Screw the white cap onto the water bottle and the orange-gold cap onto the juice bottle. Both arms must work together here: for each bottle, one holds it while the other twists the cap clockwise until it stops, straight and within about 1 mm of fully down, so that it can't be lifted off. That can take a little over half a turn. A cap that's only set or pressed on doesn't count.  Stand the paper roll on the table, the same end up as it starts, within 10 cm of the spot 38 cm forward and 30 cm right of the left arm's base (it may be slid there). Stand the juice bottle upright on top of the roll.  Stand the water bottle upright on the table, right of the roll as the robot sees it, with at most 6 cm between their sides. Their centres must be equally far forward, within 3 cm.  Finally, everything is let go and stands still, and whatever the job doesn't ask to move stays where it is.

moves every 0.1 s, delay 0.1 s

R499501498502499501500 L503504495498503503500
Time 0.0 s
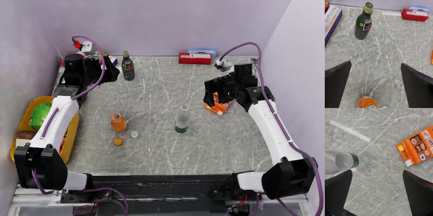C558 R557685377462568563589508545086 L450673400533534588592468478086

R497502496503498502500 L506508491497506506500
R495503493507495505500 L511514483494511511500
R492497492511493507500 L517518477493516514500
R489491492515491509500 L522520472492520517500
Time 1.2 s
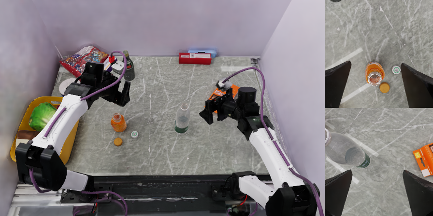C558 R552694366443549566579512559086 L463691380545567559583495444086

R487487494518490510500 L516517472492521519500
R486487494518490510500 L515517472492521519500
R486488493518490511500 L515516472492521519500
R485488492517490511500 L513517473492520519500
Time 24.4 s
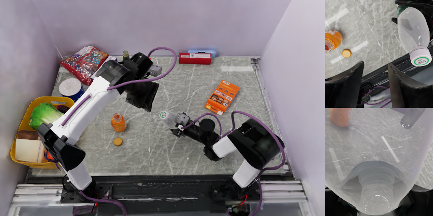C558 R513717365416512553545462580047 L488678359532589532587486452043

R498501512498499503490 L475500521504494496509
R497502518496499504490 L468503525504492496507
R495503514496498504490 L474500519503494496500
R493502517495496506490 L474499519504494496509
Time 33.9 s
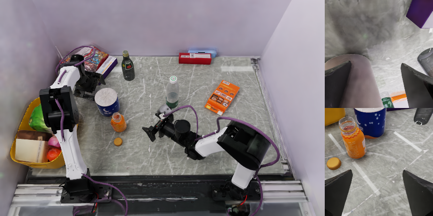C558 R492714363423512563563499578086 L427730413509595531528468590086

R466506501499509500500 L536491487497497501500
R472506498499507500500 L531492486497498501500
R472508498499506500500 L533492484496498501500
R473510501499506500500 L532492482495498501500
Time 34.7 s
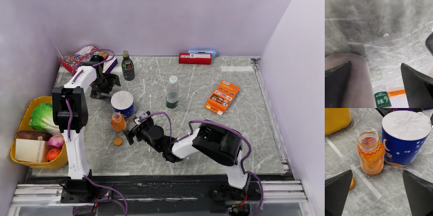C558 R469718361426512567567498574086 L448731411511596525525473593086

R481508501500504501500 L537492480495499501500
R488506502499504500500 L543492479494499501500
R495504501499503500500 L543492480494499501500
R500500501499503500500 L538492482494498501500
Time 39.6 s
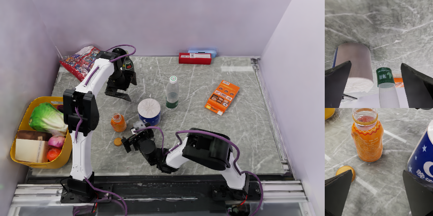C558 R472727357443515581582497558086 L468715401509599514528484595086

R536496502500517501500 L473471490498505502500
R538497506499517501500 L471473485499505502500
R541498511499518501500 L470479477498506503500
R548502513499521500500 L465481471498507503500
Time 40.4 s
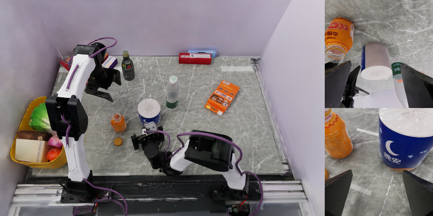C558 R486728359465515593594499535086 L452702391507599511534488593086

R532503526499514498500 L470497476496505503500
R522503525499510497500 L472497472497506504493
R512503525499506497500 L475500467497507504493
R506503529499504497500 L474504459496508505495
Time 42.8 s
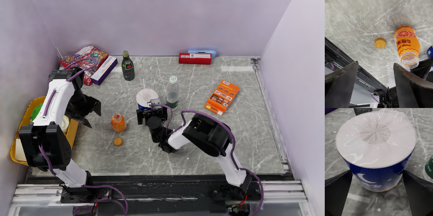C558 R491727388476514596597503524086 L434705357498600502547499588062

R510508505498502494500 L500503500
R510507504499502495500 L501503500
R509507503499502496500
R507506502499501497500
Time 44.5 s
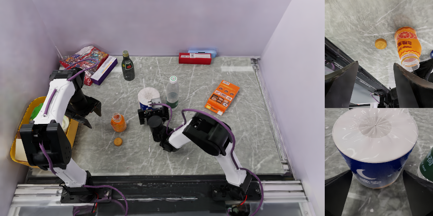C558 R493730389478516596597498523086 L433706357498600501548500588062

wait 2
R502497488500499501500
R505496476501498501500
R503493462501495501500
R496479455504492505500
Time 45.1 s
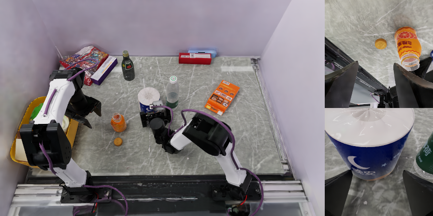C558 R497735386479521596597494523086 L433706357498600501548500588062

R485464453507490509500
R472460458508486511500
R463464465508483511500
R463469475507484510500
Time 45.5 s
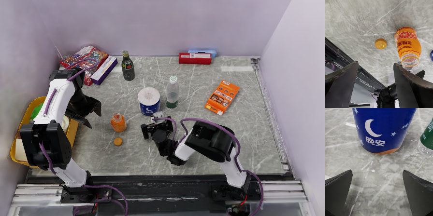C558 R496733372469519593594494532086 L433706357498600501548500588062

R458472476507481509500
R453475475507478509500
R456478477506480508500
R449484477506478507500
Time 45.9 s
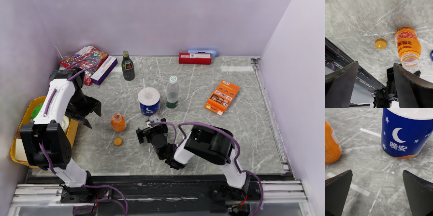C558 R487729367456514589589497545086 L433706357498600501548500588062

R444487480506477507500
R445486483506478507500
R443488489506479508500
R444490494506481508500
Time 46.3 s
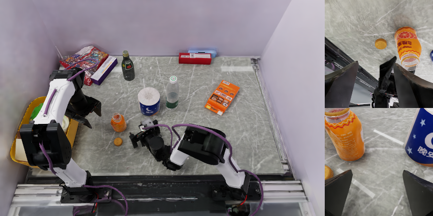C558 R477732363442512580581497559086 L433706357498600501548500588062

R447490497506484508500
R454491501505487506500
R462488504504491506500
R467485507504493506500
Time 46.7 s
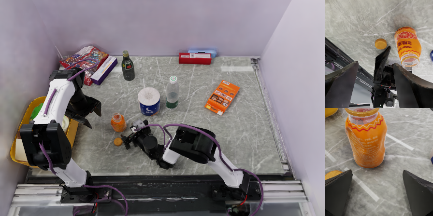C558 R466735364433509574574497567086 L433706358498600501547500588062

R473487509503495505500
R479491508502496503500
R482493507502496502500
R482492505502496502500
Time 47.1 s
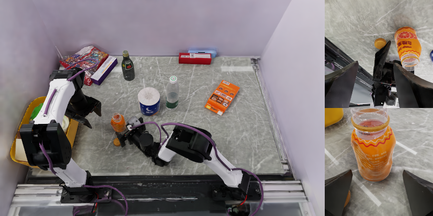C558 R460734366431506572572499569086 L433706358498600501547500588062

R482492505502496502500
R482492505502497502500
R482492506502497503500
R485492504502497502500
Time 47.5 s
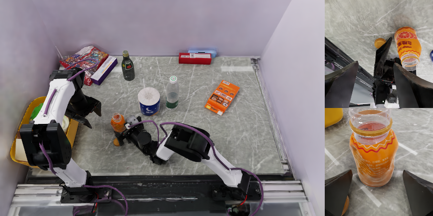C558 R458735368430505572572499570086 L433706358498600501547500588062

R487492503501497502500
R490492501501497502500
R490492500501497502500
R490492500501497502500
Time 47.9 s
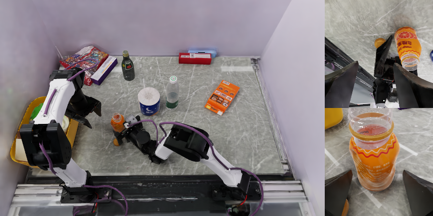C558 R457735369430505571571499570086 L433706358498600501547500588062

R490492500501497502500
R491492500501498502500
R494493500
R497495500
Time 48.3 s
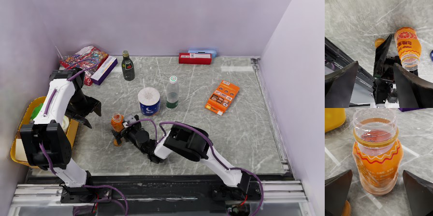C558 R455734369429504570570499571086 L433706358498600501547500588062

R499498499
hold
hold
hold
R500499500500500500460
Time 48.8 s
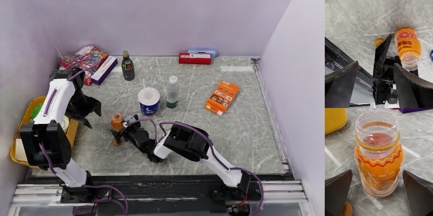C558 R454734369429504570570499571086 L433706358498600501547500588062

R500498500500500500460
R500499500500500500460
R500499500500500500460
R500498500500500500460
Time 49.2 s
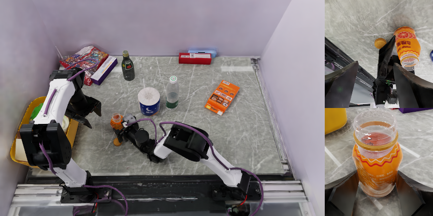C558 R454734369429504570570499572061 L433706358498600501547500588062

R500498500500500500460
R501488500501501500490
R502477500501502499490
R511475501502509497490
R519473501502515496490
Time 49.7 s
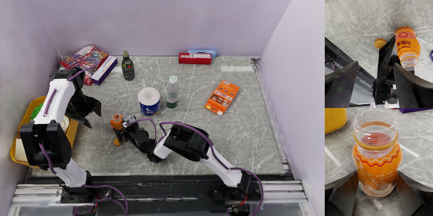C558 R454733369429505570570498571061 L433706358498600501547500588062

R527475501504521495490
R533482500504525494490
R535489499504526493490 L506505496500496500500
R538492500504527492490 L512510493500492499500
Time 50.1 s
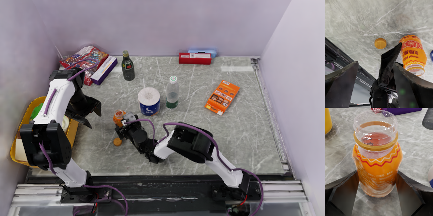C558 R459728371442505581581493559061 L433706357498600500547501588062

R540491502504528492490 L522518488501485500500
R541488502504528493490 L530521488503481500500
R533487500503522495490 L525516494504483500500
R531486499503521495490 L525517498505480500500
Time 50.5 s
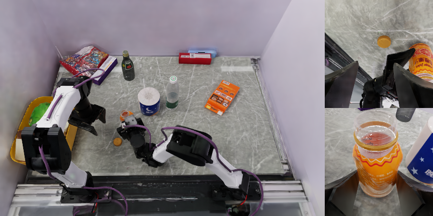C558 R468729372462506592591484539061 L439712351498600496538504592062

R531486498503521495490 L526521500505478500500
R526485498503518496490 L523520499505481500500
R524484497503518497490 L521523501504483500500
R520485497503516498490 L515522507505483499500
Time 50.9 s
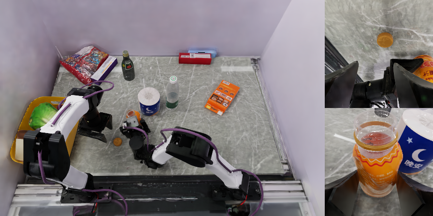C558 R475729372477505597595478524061 L446718347497600496525505597062

R518485497503515498490 L513525507505485499500
R515486497503513499490 L513523506504487499500
R512488496502510499490 L510516508505490499500
R509490496502509500490 L509512510505492499500
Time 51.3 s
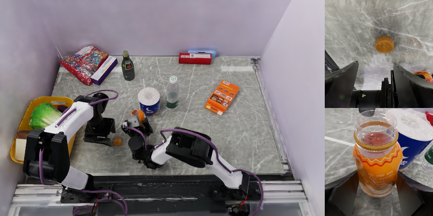C558 R480727373489503599596473511061 L449726346497600496511504599062

R507491495502508500490 L507511509504494499500
R505491495501507500490 L506511507503495500500
R505494495501506500490 L505511506502496500500
R505497495501505500490 L505512505501497500500
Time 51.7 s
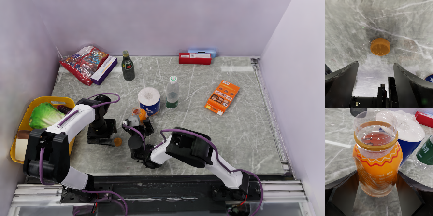C558 R482725373497502600596472503061 L451729347498600500504500600062

R505497495501505499490 L504513504
R505497495501505500490 L504514503500498500500
R503498495501504500490 L504511502
R502500495 L503508502
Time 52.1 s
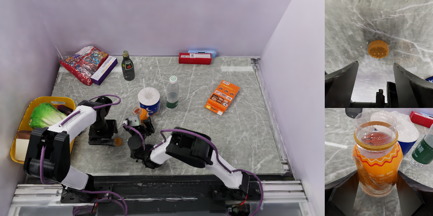C558 R484724373501501600596472500061 L452731348498600501501500600062

R500501494 L503505502
R500502494 L502505501
R500503494 L502505500
R499503495 L502505500
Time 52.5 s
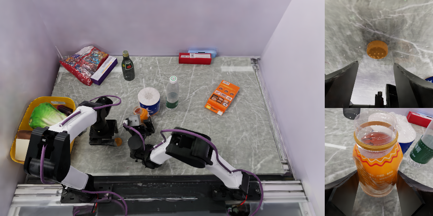C558 R484723373502500600596472498061 L452732348498600501500499600062

R500503497 L502504500
L501503500
hold
hold
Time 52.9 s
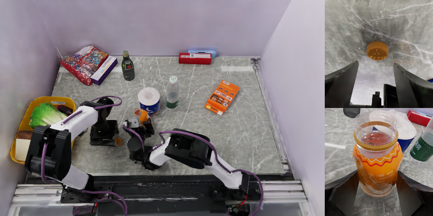C558 R484724372503500600596472498061 L453733348498600500501500600062

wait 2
L501506500
L501511500
L502514501
L502510502
L502507504501499499494
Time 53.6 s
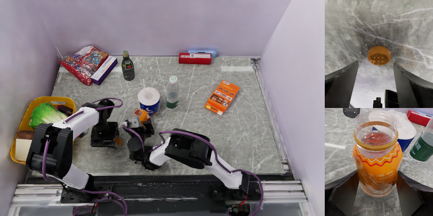C558 R484724372503500600596472497061 L453736347497600499501501600062

L502506504501499499494
L502508503501500499495
L502509502
L502509502
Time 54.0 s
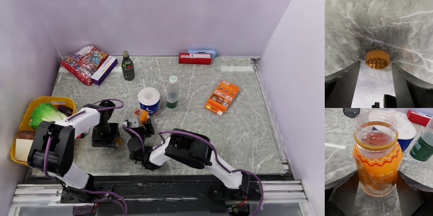C558 R484724372503500600596472497061 L453739348497600499500501600056

L502506503
L502503503
L501501502
hold
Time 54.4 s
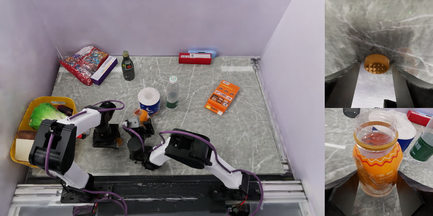C558 R484724372503500600596472497061 L453741348498600500501500600056

hold
hold
hold
L500499501500500499460
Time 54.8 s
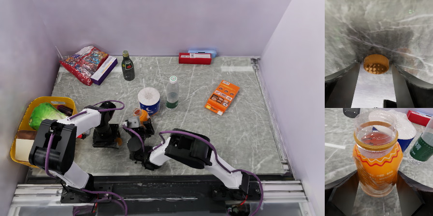C558 R484724372503500600596472497061 L453741348498600500501500600056

L500499500500500499460
L500500500500500499460
L500500500500500500462
L500500500500500500462
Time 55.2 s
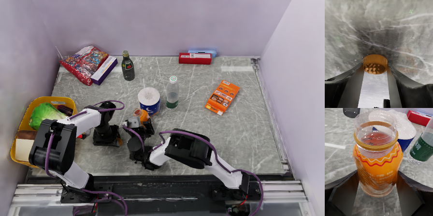C558 R484724372503500600596472497061 L454741348498600500501500600039

L500499501500500500462
L499488501
L499476501
L500458512500499498490
L502442525501499495490
L503433537502498493490
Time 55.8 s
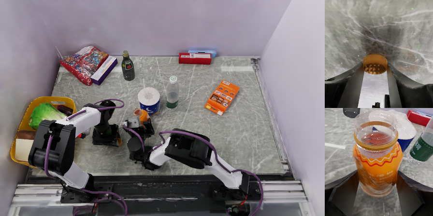C558 R484724372503500600596472497061 L453739347498600498500502600039

L501435536500498492490
L501441530496500492490
L501446526494500492490
L510448523494500491490
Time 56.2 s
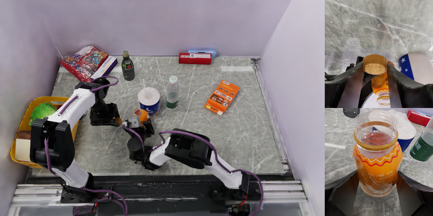C558 R484724372503500600596472497061 L455717365507600505496495600039

L518447520495500490490
L529461507495500490490
L534475496494500491490
L535487487494499493490
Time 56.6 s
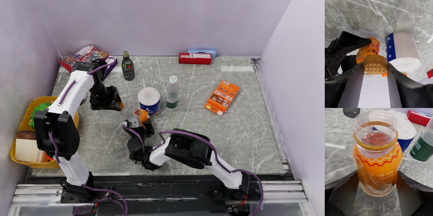C558 R484724372503500600596472497061 L458703374514599505495495600039

L532490489495499494490
L524490496498498495490
L519490500499497496490
L517491501500497497490
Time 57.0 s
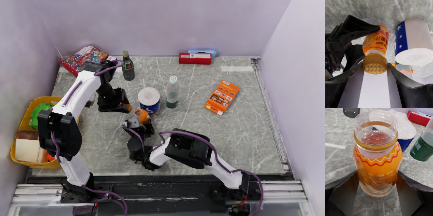C558 R484724372503500600596472497061 L468702370520598500496501600039

L516491501500498497490
L516492501500498497490
L514492502501498497490
L514492503501498497490
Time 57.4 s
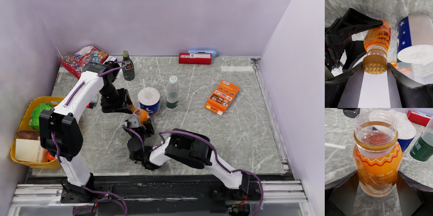C558 R484724372503500600596472497061 L471701369521598499494502600039

L515491503501499497490
L512492504502499497490
L509492505502499497490
L507492506502499497490
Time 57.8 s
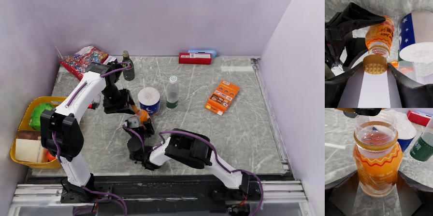C558 R484724372503500600596472497061 L474701368522598498494503600039

L506493505502499498490
L506493505502500498490
L505493505
L505493505
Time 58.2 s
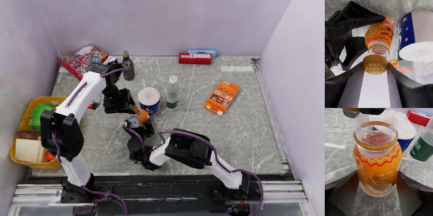C558 R484724372503500600596472497061 L474701369522597499493503600039

L504495504
L502498501
hold
hold
